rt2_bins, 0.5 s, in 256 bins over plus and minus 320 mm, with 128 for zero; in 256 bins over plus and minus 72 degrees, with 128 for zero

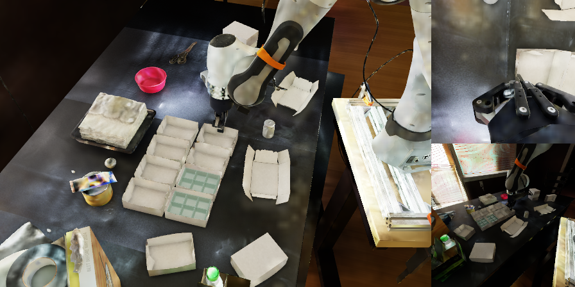R 551 -103 37, -1 1 -100, 29 96 0, 2. Camera 580 717 916, -1 -65 -76, -100 1 0

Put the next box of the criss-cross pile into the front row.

0 128 128 128 128 128 128 255
